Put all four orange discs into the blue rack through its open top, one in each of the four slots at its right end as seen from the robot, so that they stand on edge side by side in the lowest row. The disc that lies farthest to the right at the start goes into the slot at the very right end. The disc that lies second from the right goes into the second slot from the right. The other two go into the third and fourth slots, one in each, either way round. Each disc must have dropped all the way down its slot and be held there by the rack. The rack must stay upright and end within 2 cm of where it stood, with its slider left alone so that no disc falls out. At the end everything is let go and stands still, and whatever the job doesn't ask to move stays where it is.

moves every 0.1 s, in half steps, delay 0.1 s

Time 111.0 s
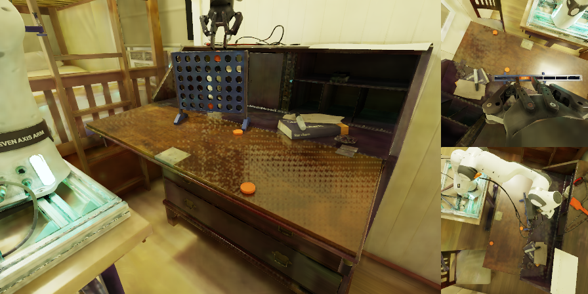C526 R501506439491592463405503531043e413420390

R502466454520498495515
R505470430534498490506
R510500413546496488500
R510526407553496486500
R506556420555496486500
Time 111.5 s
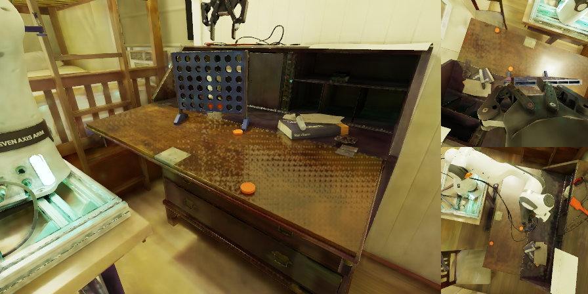C526 R505501430496597475405504532063e409416380

R503576436557496485500
R502590458557496483500
R505596470557496483500
R507600482555496482500
R511598485555496482500
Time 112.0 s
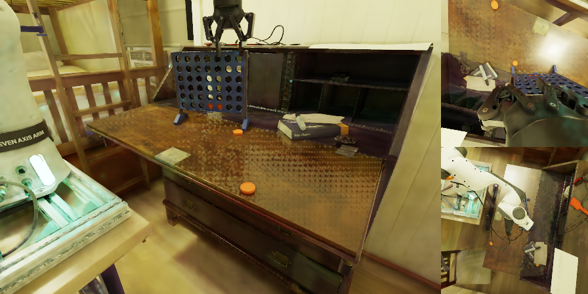C526 R509513419505600508406503533063e403412363

R514596491553498480500
R518596491551498480500
R520590495545500480500
R522572493531500483500
R528574493525500481500
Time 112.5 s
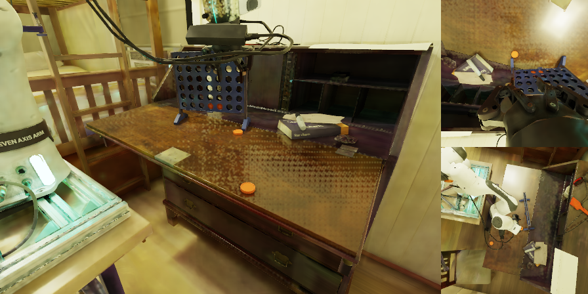C526 R510529419513590542406498533063e404412362

R528556493517500483500
R530570493523500481500
R532578491525502481500
R528568489521500485500
R531568485519500485500
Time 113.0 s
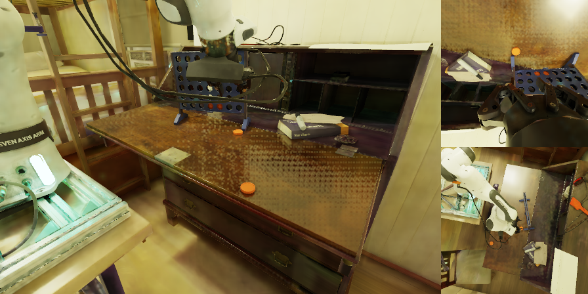C526 R511538421520580557406499534063e409414370

R533560487519500485500
R534556488519502487500
R529554485515502487500
R527546485510502490500
R523540487508502492500
